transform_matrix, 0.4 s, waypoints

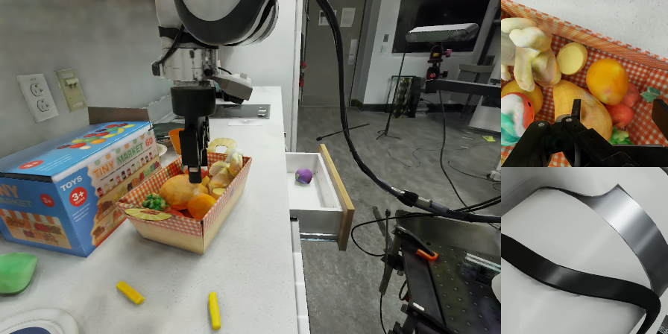R 630 99 320, 0 7 -100, -39 92 6, 72. Camera 375 451 546, 34 -82 -46, -93 -38 -2
matrix: -0.923 -0.386 -0.005 0.630 -0.385 0.921 0.066 0.099 -0.021 0.063 -0.998 0.320; gripper: 0.072

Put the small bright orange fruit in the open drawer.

matrix: -0.923 -0.385 -0.002 0.630 -0.384 0.921 0.067 0.104 -0.024 0.063 -0.998 0.233
